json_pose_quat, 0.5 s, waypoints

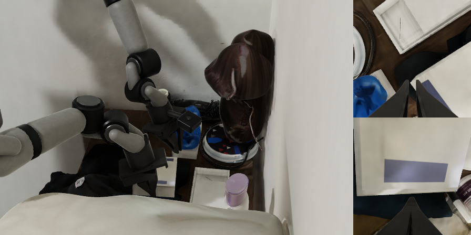R 439 -108 103, 27 -7 -96, 93 28 24, 0. L 466 78 86, 36 -8 -93, -53 -84 -13, 9. Camera 597 -948 934, -10 80 -59, 99 13 0
{"right": {"position": [0.439, -0.108, 0.103], "rotation": [0.130, 0.599, 0.788, 0.051], "gripper": 0.000}, "left": {"position": [0.466, 0.078, 0.086], "rotation": [0.013, -0.939, 0.287, -0.189], "gripper": 0.009}}

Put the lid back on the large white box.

{"left": {"position": [0.442, 0.095, 0.083], "rotation": [-0.045, -0.948, 0.243, -0.202], "gripper": 0.007}}
